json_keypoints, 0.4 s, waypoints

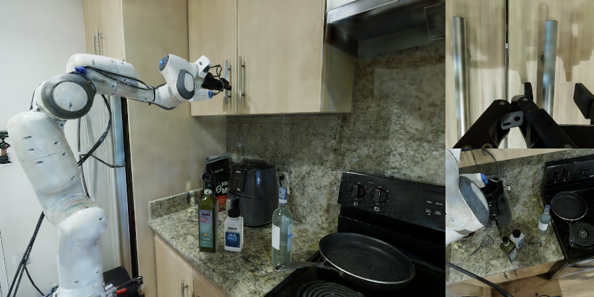R 654 115 709, 97 13 -21, -13 99 -1, 50. Camera -33 -740 562, 61 78 -13, 79 -62 -1
{"arm": {"points": [538.1, 100.1, 734.9, 658.9, 80.8, 709.5, 649.6, 150.2, 709.1]}}

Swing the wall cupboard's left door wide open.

{"arm": {"points": [543.3, 96.7, 731.4, 661.8, 97.0, 706.9, 657.8, 126.9, 706.8]}}
